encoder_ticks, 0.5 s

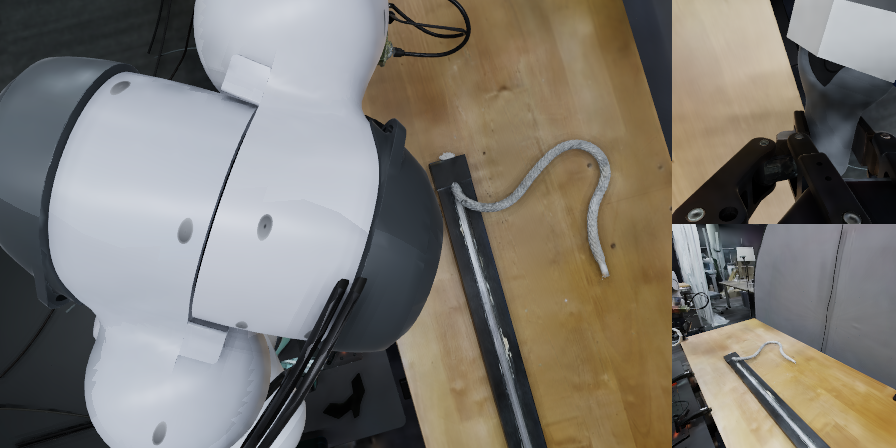R joints 35 20 25 -130 -13 131 -5, 224 397 104, -15 -25 -96, -96 28 8, 34. Camera 181 98 900, -1 4 -100, 97 -24 -2
2441,2277,2334,573,1903,3539,1987,34

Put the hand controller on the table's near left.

2358,2384,2269,688,2024,3674,2093,0
